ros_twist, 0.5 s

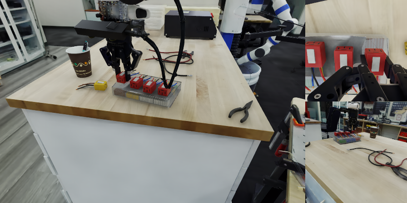R 656 258 66, 0 -1 -100, 98 21 0, 31. Camera 279 625 312, 48 -68 -56, -82 -58 0

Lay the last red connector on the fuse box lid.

twist: {linear: {x: 0.001, y: -0.001, z: 0.000}, angular: {x: 0.00, y: 0.00, z: 0.00}}
gripper: {position: 0.000}
